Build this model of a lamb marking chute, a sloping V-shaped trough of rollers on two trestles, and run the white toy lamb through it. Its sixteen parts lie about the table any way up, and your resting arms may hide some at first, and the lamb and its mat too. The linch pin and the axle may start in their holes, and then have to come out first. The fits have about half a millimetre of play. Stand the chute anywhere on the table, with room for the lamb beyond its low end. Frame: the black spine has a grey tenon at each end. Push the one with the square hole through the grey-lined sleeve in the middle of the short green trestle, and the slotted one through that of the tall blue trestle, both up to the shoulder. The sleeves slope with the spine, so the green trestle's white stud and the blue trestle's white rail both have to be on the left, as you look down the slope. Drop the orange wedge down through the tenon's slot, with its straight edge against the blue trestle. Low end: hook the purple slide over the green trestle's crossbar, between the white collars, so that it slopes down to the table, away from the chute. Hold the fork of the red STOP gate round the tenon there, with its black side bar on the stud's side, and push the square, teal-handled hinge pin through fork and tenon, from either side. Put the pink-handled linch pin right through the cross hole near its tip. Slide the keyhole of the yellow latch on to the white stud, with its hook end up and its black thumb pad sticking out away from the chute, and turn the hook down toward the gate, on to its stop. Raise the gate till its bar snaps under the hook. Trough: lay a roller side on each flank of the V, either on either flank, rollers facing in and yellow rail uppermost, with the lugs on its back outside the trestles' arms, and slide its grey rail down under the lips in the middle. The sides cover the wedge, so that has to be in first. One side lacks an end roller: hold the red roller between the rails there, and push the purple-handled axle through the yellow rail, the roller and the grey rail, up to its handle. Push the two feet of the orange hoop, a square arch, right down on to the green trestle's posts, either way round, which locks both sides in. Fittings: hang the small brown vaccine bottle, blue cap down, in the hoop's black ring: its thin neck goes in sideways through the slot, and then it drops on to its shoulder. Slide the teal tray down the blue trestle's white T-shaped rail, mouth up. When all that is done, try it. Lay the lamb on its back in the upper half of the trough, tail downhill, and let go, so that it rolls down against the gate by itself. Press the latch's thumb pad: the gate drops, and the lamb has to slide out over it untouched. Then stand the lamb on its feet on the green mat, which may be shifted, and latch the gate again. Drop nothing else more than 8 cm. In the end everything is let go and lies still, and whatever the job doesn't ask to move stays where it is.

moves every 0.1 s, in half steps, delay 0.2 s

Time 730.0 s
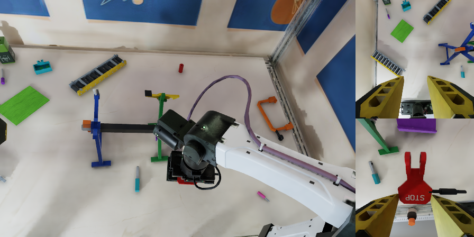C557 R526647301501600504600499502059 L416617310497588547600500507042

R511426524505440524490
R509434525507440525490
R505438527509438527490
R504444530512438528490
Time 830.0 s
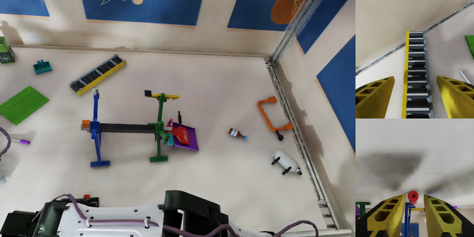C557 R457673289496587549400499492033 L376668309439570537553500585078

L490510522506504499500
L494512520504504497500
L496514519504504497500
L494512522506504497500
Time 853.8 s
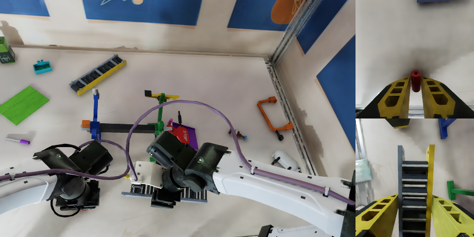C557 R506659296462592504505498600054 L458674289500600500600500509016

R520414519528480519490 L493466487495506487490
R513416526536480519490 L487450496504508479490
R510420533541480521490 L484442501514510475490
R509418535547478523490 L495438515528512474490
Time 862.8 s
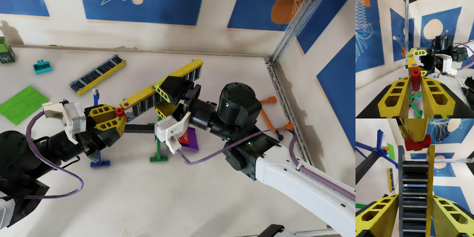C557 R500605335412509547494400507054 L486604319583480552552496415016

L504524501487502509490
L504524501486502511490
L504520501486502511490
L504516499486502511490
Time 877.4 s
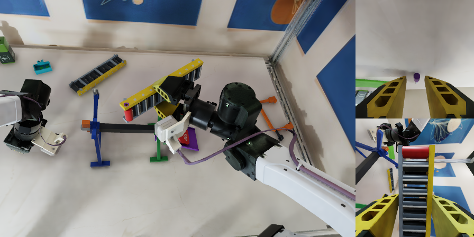C557 R500605335412509547494400507054 L404674333456589509481500402032

L502500500498500498468
L502502500498500498488
L502500500500500498491
L502500500500500498491
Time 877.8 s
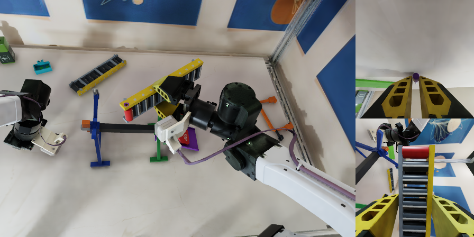C557 R500605335412509547494400507054 L404674333456589509481500402010

L502500500500500498491
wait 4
L499480486494500499491
L501460473488500500491
L505426471487498496491
L509396474491496496491
L535378481503486483491
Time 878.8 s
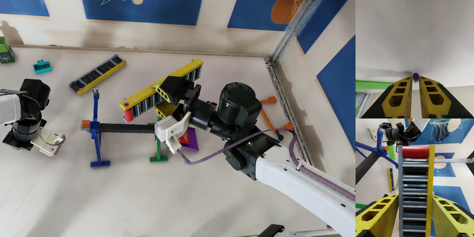C557 R500605335412509547494400507054 L404672330457590503481494402010

L557376479511476471491
L579384475513468463491
L588392471512466459491
L597396473514466455491
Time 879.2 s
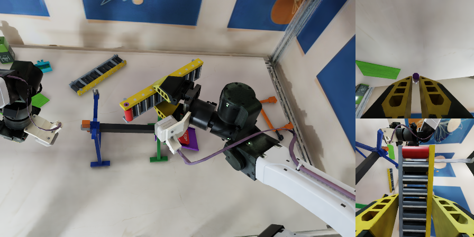C557 R500605335412509547494400507054 L409655331467594504489500401010

L599394475515464452491
L599394475515464452491
L599392477515464452491
L601392476515464450491
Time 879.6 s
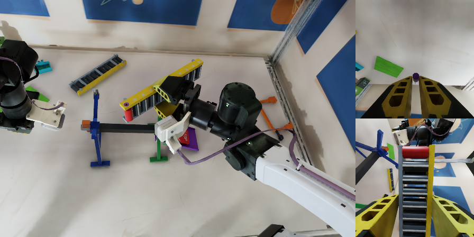C557 R500605335412509547494400507054 L422641330487599508505508400010

L599392477517462450491
L599392477517462450491
L598390479517462450491
L597388483518464448491
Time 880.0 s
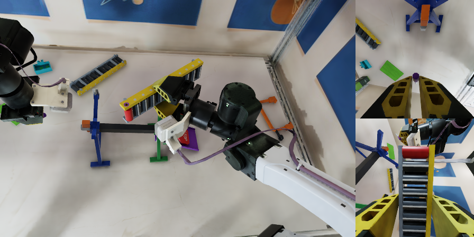C557 R500605335412509547494400507054 L435628330507599515523513404010

L595388484518464448491
L595386486520464447491
L595382488522464447491
L594378492524462446491
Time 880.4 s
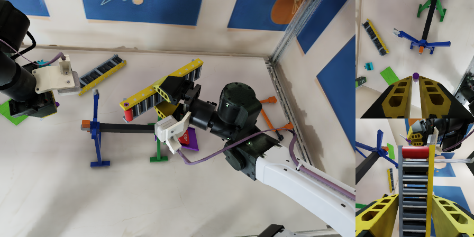C557 R500605335412509547494400507054 L447615329525594524541512410010

L591374495524462444491
L590370503528462444491
L589366507532462443491
L589364505534464443491
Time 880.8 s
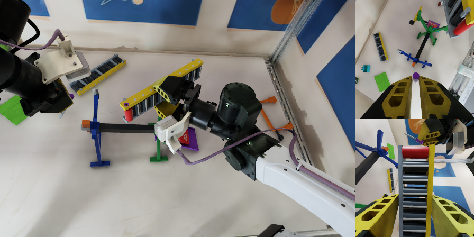C557 R500605335412509547494400507054 L459602326538586534558506419010

L589360505536466442491
L584362504536468444491
L580366505536466444491
L570380505535468448491
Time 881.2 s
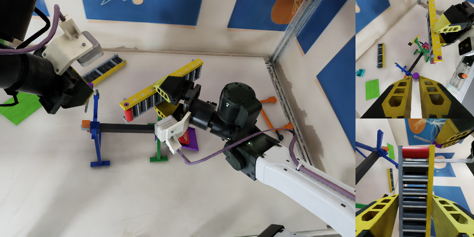C557 R500605335412509547494400507054 L473591324549574545568499427010

L556396505532472453491
L542414508529474458491
L527428513524478467491
L517442513523484473490
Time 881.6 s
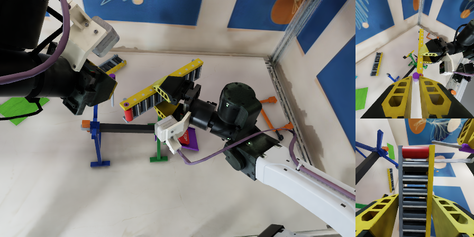C557 R500605335412509547494400507054 L483583322556562555574492433010

L508450511522488479490
L507460505521492482490
L508458500521494482490
L508464500519494484490
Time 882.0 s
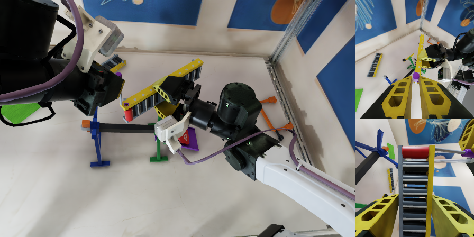C557 R500605335412509547494400507054 L484583323556559559577490437010

L510470498516496487490
L510476500514496487490
L510476498514496487490
L508476498512496488490
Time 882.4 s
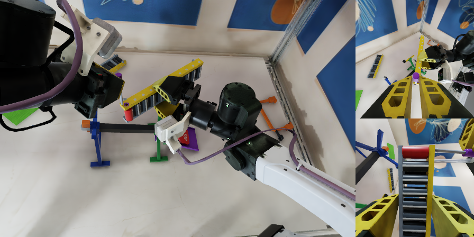C557 R500605335412509547494400507054 L485583322556556560577491437010

L508474498510498490490
L510474498510498490490
L510474498510498490490
L508474498510498490490
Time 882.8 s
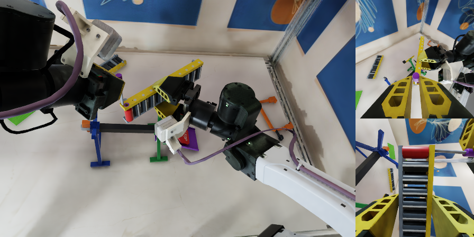C557 R500606335412509547493401508054 L485583322556556561577491437010

L506474499508498490490
L502476500509498492490
L500476502509498492490
L498480502507498495490
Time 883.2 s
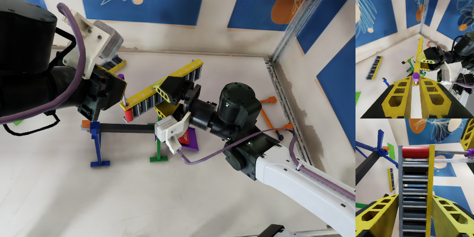C557 R500605335412509547494400507054 L486583322558554561577490437010

L499482504506498497490
R500504500 L499488504
R500504500 L500492502
R500504500 L500492502
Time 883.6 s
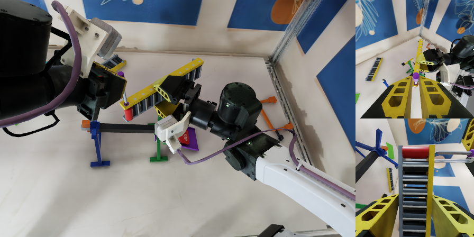C557 R500605335412508547494400506054 L486581322558552563577490437010

R500504500 L500492502
R500504500 L500492502
R500504500 L500492502
R500504500 L502496502
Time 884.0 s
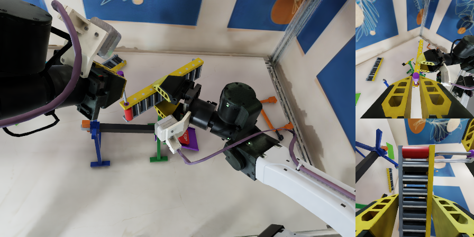C557 R500605335412508547494400506054 L486580322558551564577490438010

R500504500
R500504500 L500506502
R500504500 L500506502
R500504500 L502506502
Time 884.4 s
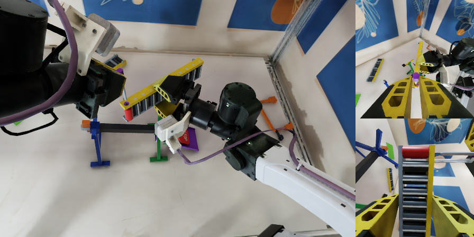C557 R500605335412508547494400506054 L486580322558551564577490438010

R500504500 L502506502
L500506502
R500504500 L500504500
R500504500
R500504500
R500504500 L500506500
L500508500
L500510498498500502490
L500512498
L500512498
L500514498497500505490
L502514498
L502514500498500502490
L502514498
L500516498
L500516498
L500518498
L500516498
L500514498
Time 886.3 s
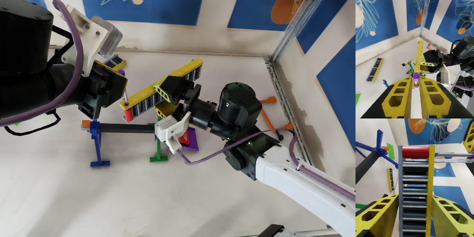C557 R500605335412509547494400507054 L486581322558551563577490438010

L499514496
L499512496
L499514496
L499512494
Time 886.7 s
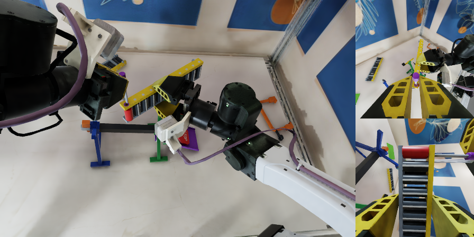C557 R500605335412509547494400507054 L486583323557552563578490438010

L497514493
L496516491
R500496500 L496520489
R500494500 L496522489
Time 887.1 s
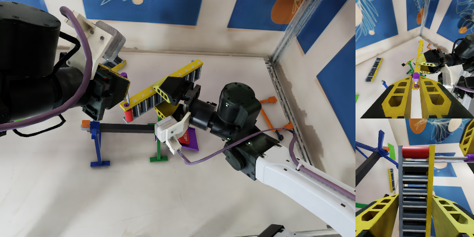C557 R500606335412510547493401508054 L487583323558551564578490438010

R500494500 L496522489
R500494500 L496522491
R500494500 L496522491494500503490
R500494500 L496522491495500505490
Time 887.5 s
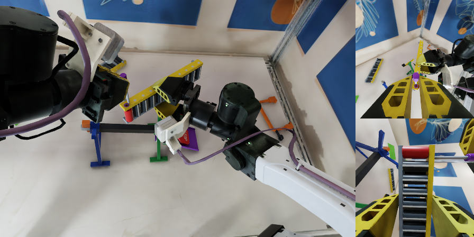C557 R500606335412510547493401508054 L487583323558549565578491438010

R500494500 L496522491495500505490
R500494500 L496522489495500505490
R500494500 L496522491494500503490
R500494500 L496522491494500503490
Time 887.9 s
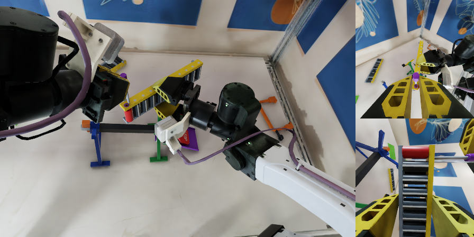C557 R500606335412510547493401508054 L487584323558549565578491438010

R500494500 L497522493493500505490
R500494502 L497520493493500505490
R500494502 L497520494493500505490
R500494502 L497520494493500505490
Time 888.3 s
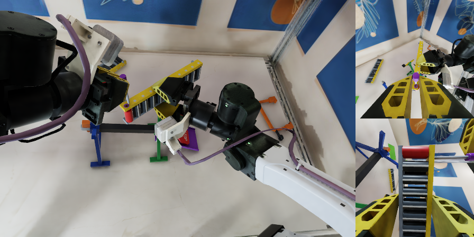C557 R500606334412510546493401508054 L487584323558548566578491438010

R500494502 L497518494493500505490
R500494502 L497518494493500505490
R500494502 L497516494494500503490
R500492502 L499514496494502503490
R502492502 L499512496
R502490500 L499512496
R502490500 L498510498
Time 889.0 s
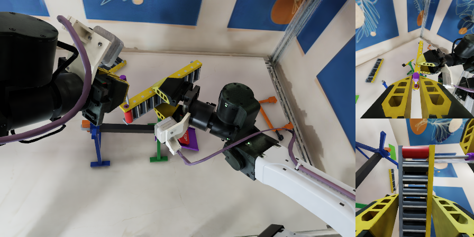C557 R500607334412510546492401508054 L486584322558549565578491438010

R500490500 L498510498
R502490502 L498508498
R502490502 L498508498
R500490500 L498508498
R500490498 L498508498
R500490500 L500508498
R502490502 L500508498
R500490500 L500508498
R500490500 L502508498
R500490500 L502508498
R500490502 L502508498
R500490500 L500502498
R500490500 L500498498
R500490502 L500494498
R502490502 L500492500
R503490504 L502490500
R502490502 L500488502
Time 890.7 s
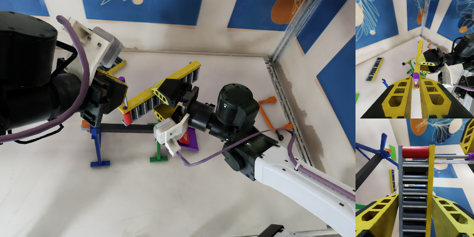C557 R499607334412511545492401508054 L486584322557551564578491438010

R502490502 L500488502
R502492502 L503484504
R505510505 L500466508513498493490
R505514505497504494490 L498456511517496491490
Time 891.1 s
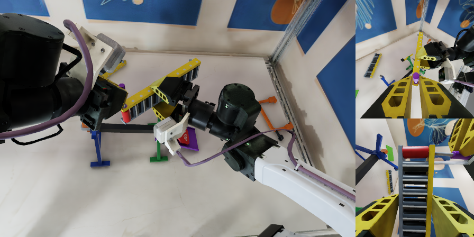C557 R499604333411506545496400505054 L486589320556558559577490437010

R505514507497504494490 L498454511517496491490
R505514507497504494490 L498454511517496491490
R505514507497504494490 L498454511517496491490
R505514507497504494490 L498454511517496491490
R505514505497504494490 L498456511517496491490
R505514505497504496490 L498456511517496491490
R505514505497504496490 L498458509515496491490
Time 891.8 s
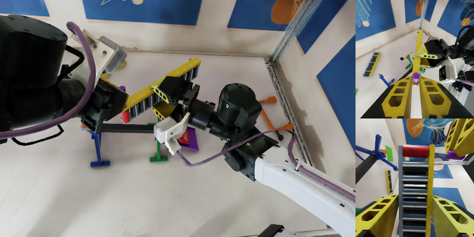C557 R499604333411506545496400505054 L486589320556558559577490437010

R503514506 L497460507513496491490
R503516506495502495490 L497464507513496491490
R501520504495502495490 L497466507511496494490
R501522504495502495490 L497470507511498494490
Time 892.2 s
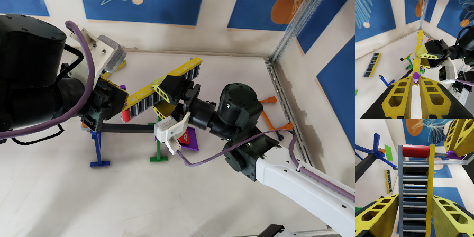C557 R499603333411505545496400504054 L486588320557556560577490437010

R503528504493500495490 L499476506509498494490
R503528504493500495490 L499478506507498497490
R500528502493500495490 L499478506507498497490
R500528502495500495490 L499480504507498497490
